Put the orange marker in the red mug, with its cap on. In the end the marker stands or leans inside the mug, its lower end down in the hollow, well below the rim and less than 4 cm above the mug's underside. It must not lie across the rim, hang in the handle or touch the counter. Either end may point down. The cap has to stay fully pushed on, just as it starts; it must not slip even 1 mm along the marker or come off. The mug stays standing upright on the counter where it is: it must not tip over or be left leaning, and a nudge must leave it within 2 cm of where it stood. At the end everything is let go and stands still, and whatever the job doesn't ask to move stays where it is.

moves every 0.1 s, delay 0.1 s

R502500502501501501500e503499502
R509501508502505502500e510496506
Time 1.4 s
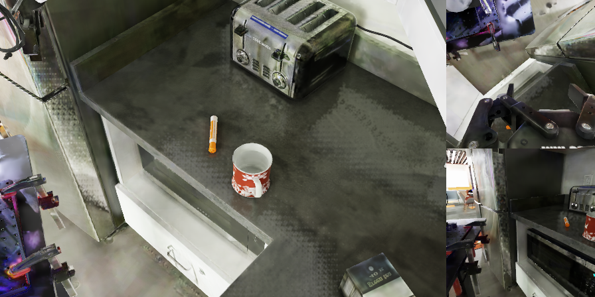C549 R407654451485598513486485598088e322568371

R520503517504512504500e522491513
R536506527507520507500e538486522
R553509536509528511500e556483531
R570515540510535514500e573482538
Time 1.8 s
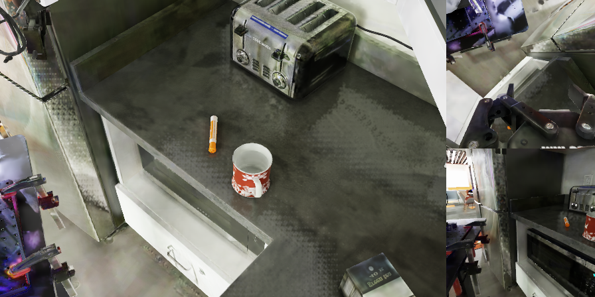C549 R411655454484597519497481598088e326566373

R585523541510541517500e587485544
R598534537509546519500e599492546
R608545530508549520500e606501547
R615557521507552521500e610512544
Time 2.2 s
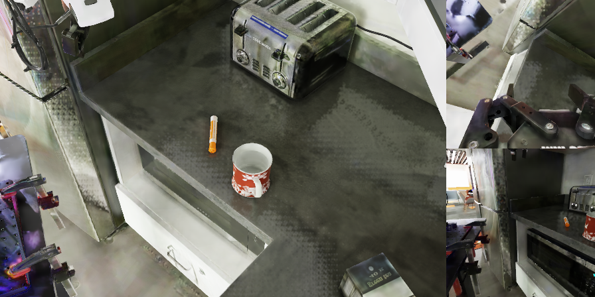C549 R433662464483592536540473588088e346563383

R617567510506553521500e609522541
R615576498504553520500e605532536
R608581488502552519500e598539530
R597581480501549517500e588544524
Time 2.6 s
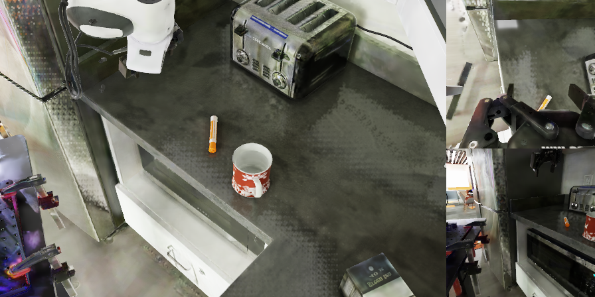C549 R464682464489586549583481552088e374567393

R584577476501544515500e576545518
R570568476501538513500e563543514
R555554479500531510500e548537510
R541536487500522506500e533527506
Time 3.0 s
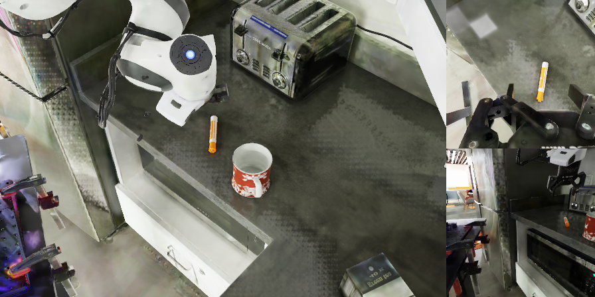C549 R485706454498586551599495512088e395578398

R527517496501513503500e519516504
R518503502501508501500
R513496504502505500500
R510495503501504500500
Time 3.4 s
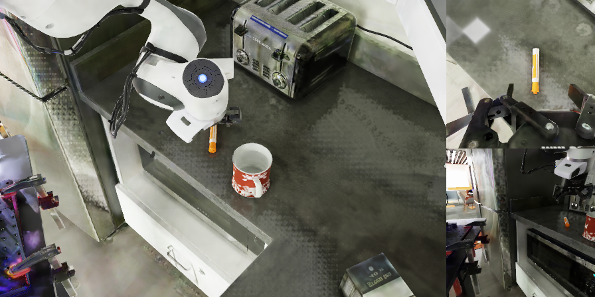C549 R491713452500586551600500500088e402584400

R508496502501503500500
R507497502
R506498501
R504499500
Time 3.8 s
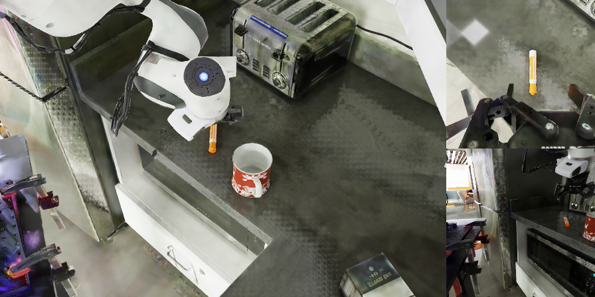C549 R493712452501586551600500498088e402584400

R503501500
R501502500
hold
hold
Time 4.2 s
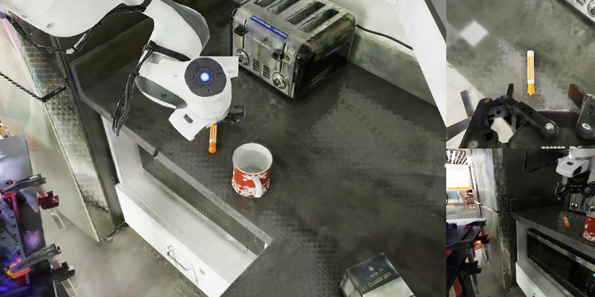C549 R494712452502586552600500497088e402584400

hold
hold
hold
hold
R500514504500500500460
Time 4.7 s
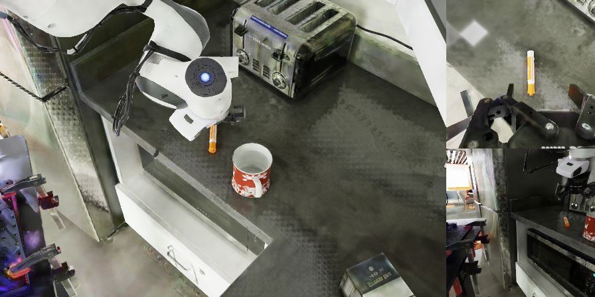C549 R494712452502586552600500497088e402584400

R500528507500500500460
R501535509500500500460
R501541512500499499468
R503541513500499499478
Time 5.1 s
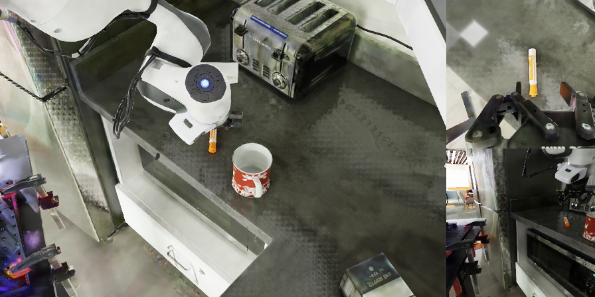C549 R493719453502586551600501495061e405587402

R504536513501499498488
R504528511
R504522510
R504517509
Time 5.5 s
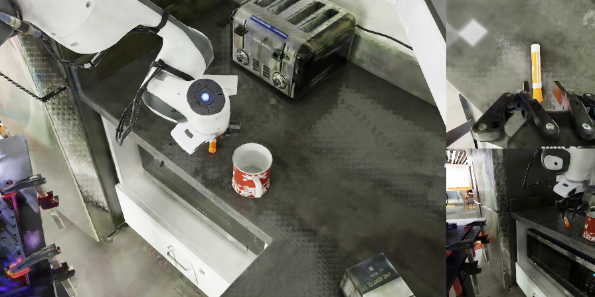C549 R493730456502586551600501495044e410593404

R504513508
R504511507
R503509506
R503509506
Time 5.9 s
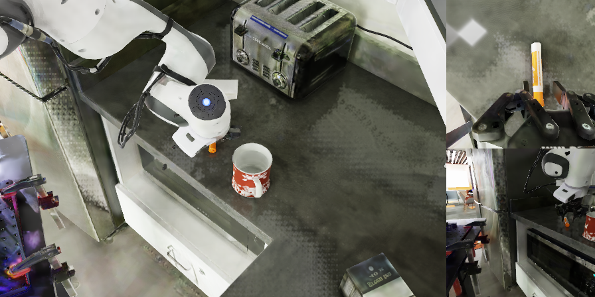C549 R493734458502586551600501495044e412597405

R502509506
R502507505
R502506504
R502504504
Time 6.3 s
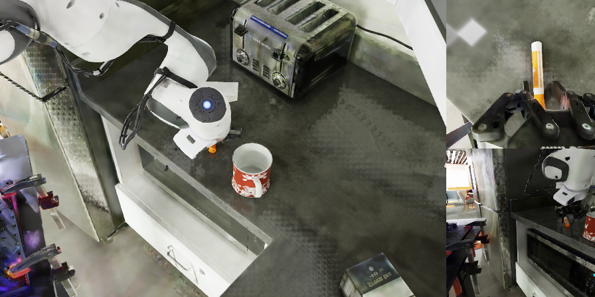C549 R493736459502586551600501495044e413598406

R502502503
R501501503
R501500503
R501500503
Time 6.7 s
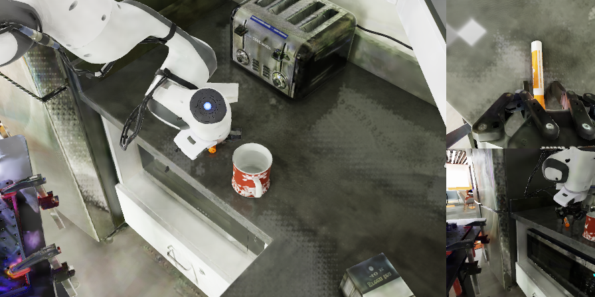C549 R494737459502586551600501495044e414599406

R501500502501499499460
R501500500500499499460
R501500499500500500460
R500500499500500500468
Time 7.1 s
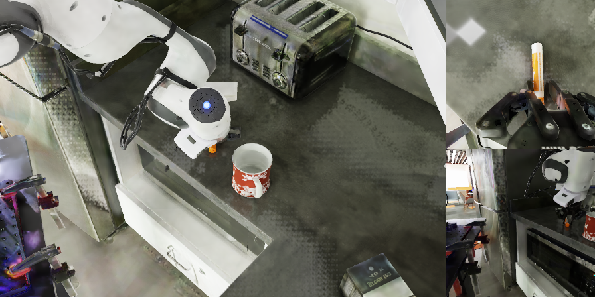C549 R494737460503586551600500496027e414599406

R500500499500500500478
R500501500500500500484
R499501500500500500484
R499501500500500500484
